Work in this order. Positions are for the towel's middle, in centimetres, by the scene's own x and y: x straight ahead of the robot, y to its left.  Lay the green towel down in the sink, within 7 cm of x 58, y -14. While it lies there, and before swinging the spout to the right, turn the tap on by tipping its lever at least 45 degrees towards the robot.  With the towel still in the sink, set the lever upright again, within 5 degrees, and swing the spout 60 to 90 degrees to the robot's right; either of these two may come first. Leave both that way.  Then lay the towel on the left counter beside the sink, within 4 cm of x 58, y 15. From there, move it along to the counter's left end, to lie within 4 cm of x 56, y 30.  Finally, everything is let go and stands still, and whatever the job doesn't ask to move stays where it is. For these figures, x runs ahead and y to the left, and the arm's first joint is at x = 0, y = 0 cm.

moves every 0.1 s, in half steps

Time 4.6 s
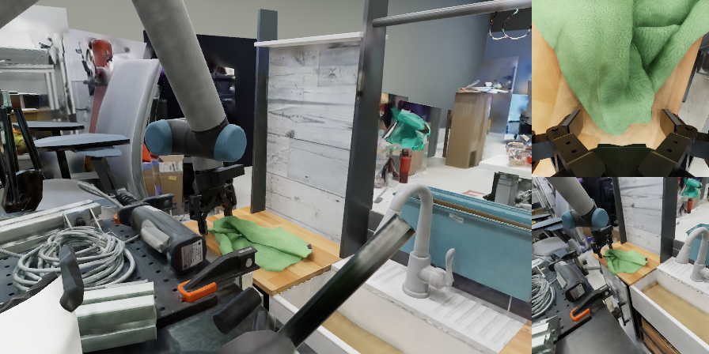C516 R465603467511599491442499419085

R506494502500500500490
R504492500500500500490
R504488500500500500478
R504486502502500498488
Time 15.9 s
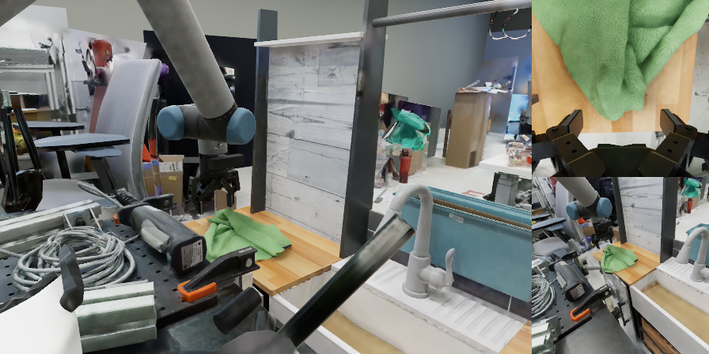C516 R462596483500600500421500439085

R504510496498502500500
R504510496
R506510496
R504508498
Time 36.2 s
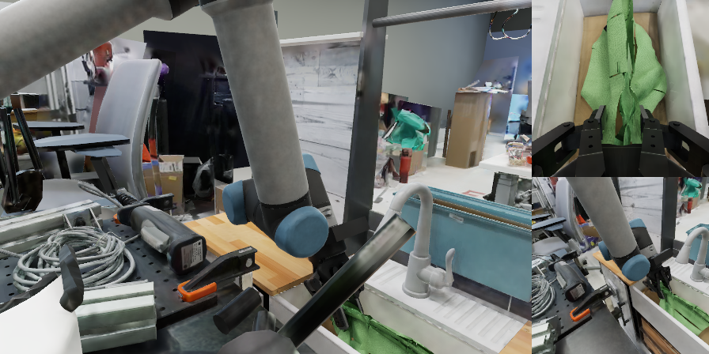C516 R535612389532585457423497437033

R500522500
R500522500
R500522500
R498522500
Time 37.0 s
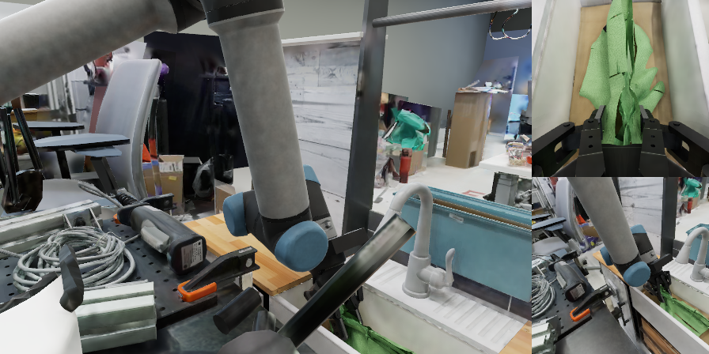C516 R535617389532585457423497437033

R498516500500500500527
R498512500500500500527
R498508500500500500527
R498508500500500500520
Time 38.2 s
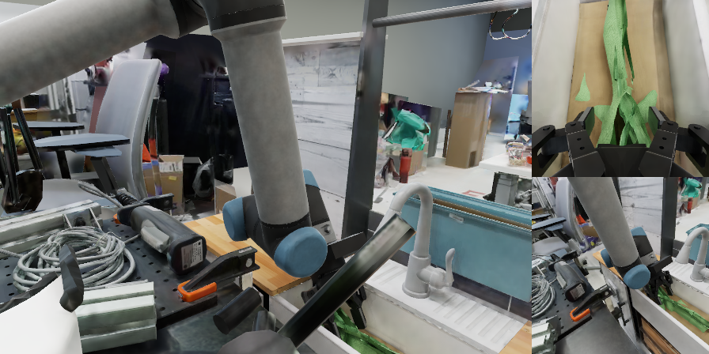C516 R535619389532585458423497437060

R500498500
R500496500
R500492500
R500488500
R500476502
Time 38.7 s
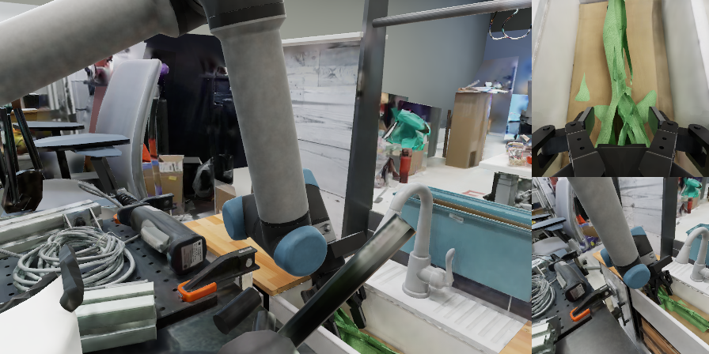C516 R535618389532585457423497437060

R500468502
R500472502
R498472504
R496470506
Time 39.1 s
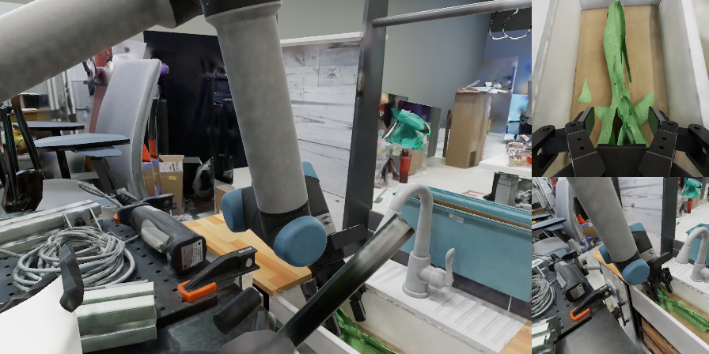C516 R535614389532585457423497437060

R496472506
R492474507
R487472511502500502500
R489474509
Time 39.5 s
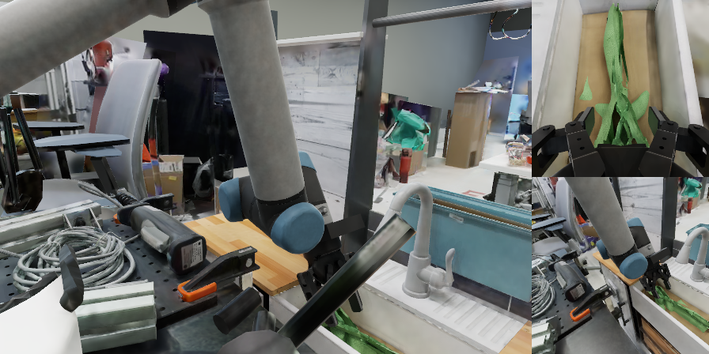C516 R533610390531585458423497437060

R489476509
R485478511502502502500
R487478511
R485478511502502502470
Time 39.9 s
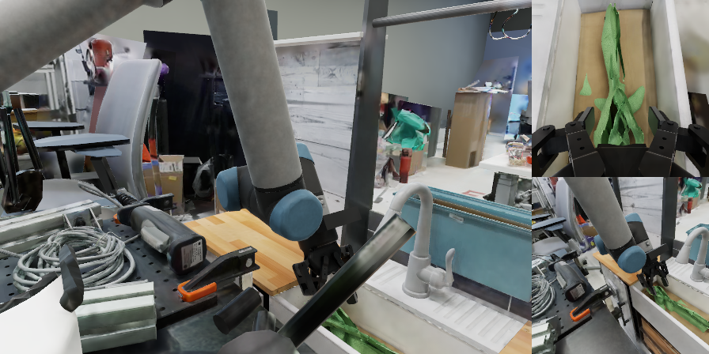C516 R531607392529586458422496437060

R483476513502500502470
R485478511502500502471
R494488508502500500486
R500494502
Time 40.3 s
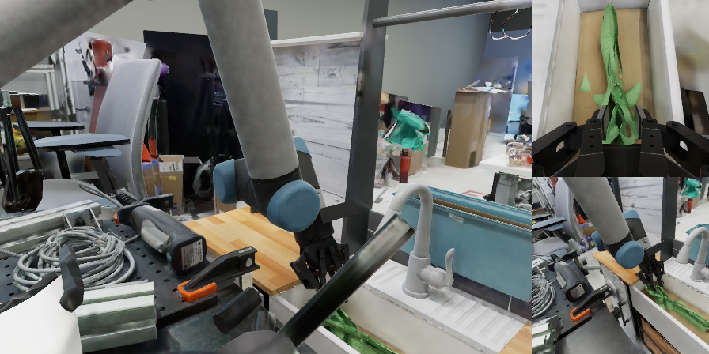C516 R529605393529586459422496438030

R500494502
R498496502
R500496502
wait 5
R500492494502498502500
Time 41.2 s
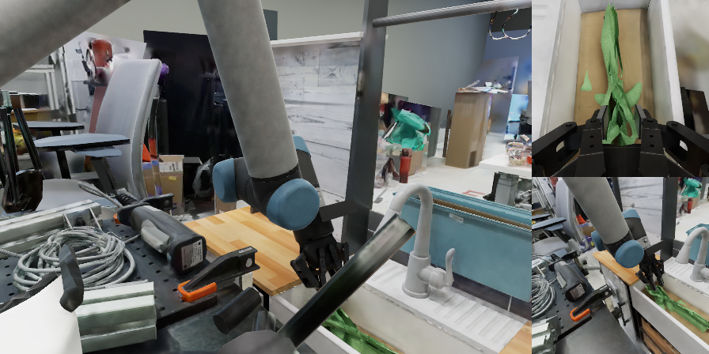C516 R529604393529587459422496437030

R505474480504496506500
R510448463509490511500
R514422443515486513500
R509402428519480513500
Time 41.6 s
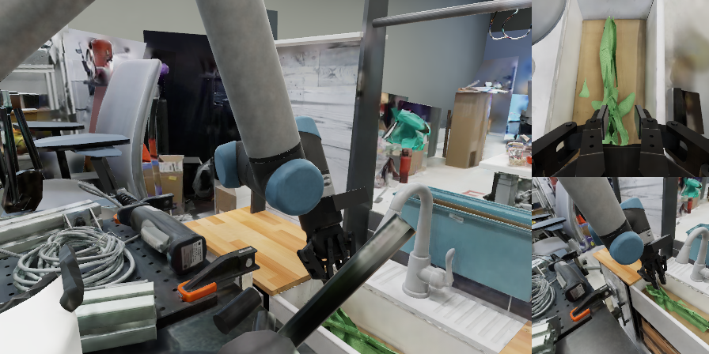C516 R530594386525591467427496432030

R503388418521476513500
R495382416523472509500
R487384417526472506500
R481390425524472500500
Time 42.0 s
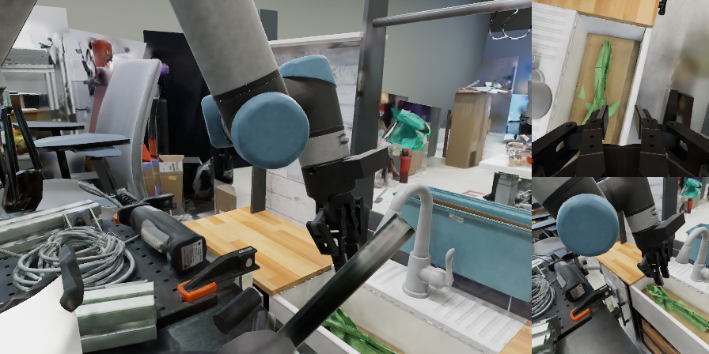C516 R528573371524596485440503420030

R476402434520472497500
R475418446514474493500
R477440458510480495500
R486464475506488494500
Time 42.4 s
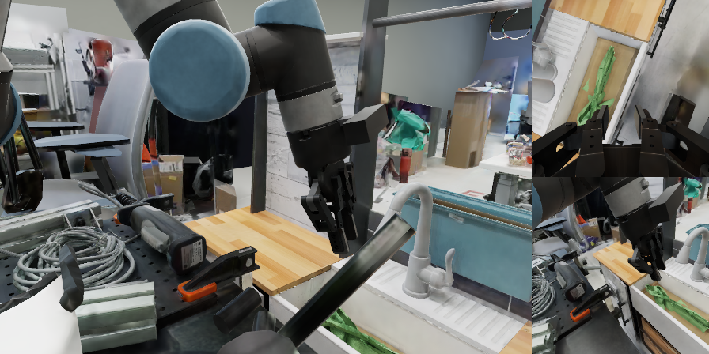C516 R524559362528596498453512413030

R495486488
R498498496
hold
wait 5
R516504507504504500500
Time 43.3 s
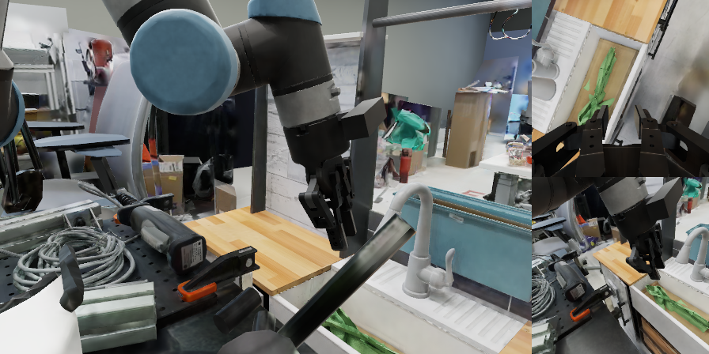C516 R524558361529596500454514412030

R558510528516510497500
R615522555530518494500
R661534580545524493500
R681546592550528495500
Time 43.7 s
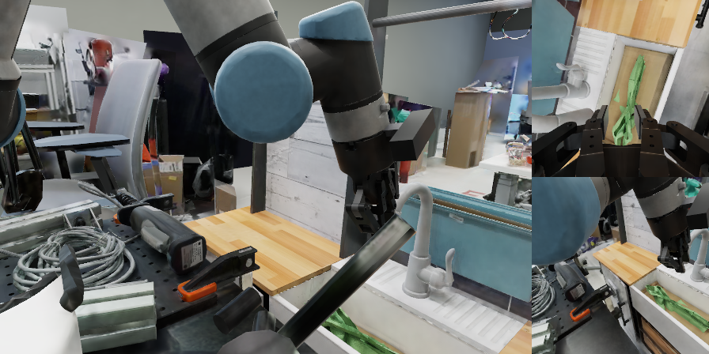C516 R545562372533593515445532423030

R678552595554528497500
R657554586550524499500
R622548572542518501500
R575534545528512502500
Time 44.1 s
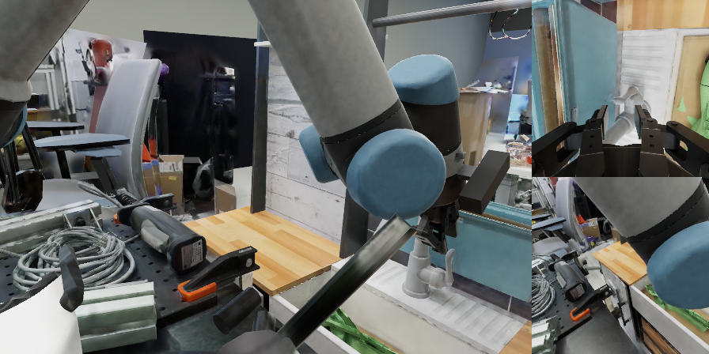C516 R572570386538585537436553444030

R533516520514506501500
R508504504
hold
hold
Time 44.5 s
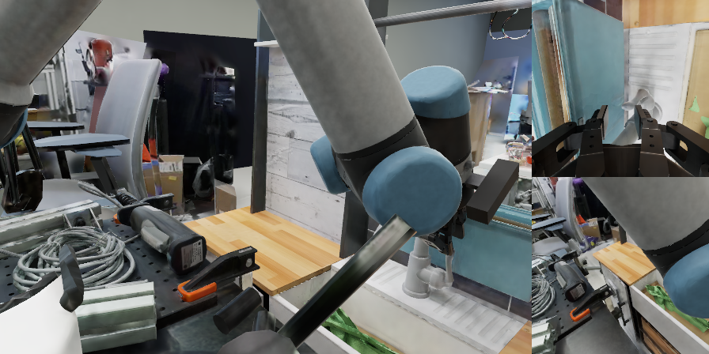C516 R574571388538584540435555448030

hold
R504514502
R506524504
R506522504
R502520502
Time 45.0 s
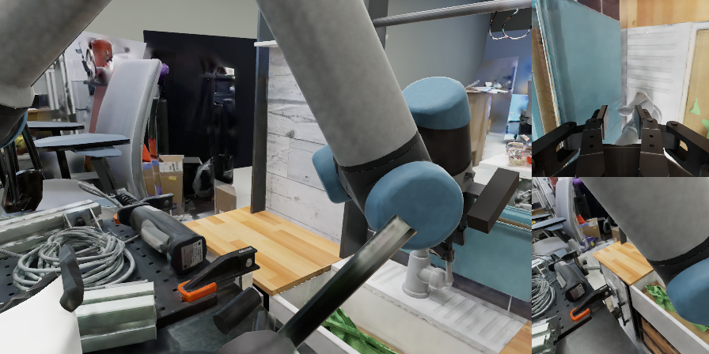C516 R575575388538584540434555448030

R500522502
R496524500
R496522498
R492516496
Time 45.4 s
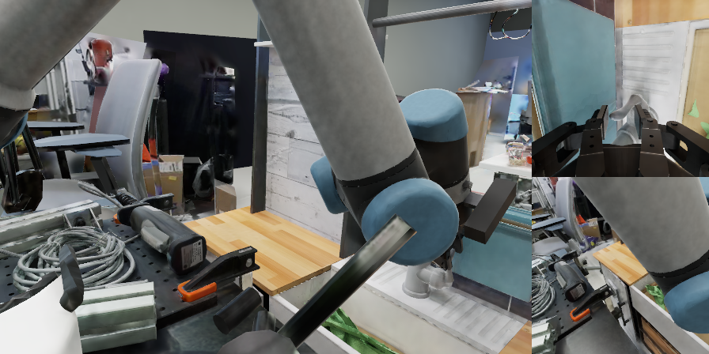C516 R574578388538583540435555448030

R490512493
R488508493
R489508491
R487510491
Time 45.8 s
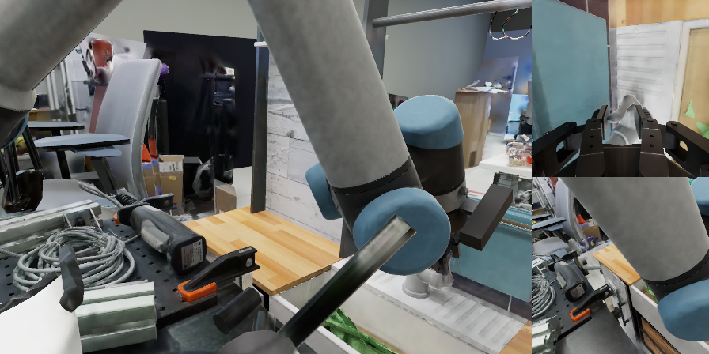C516 R573580386538583540435555448030

R487510489
R489510491
R488510493
R488510493
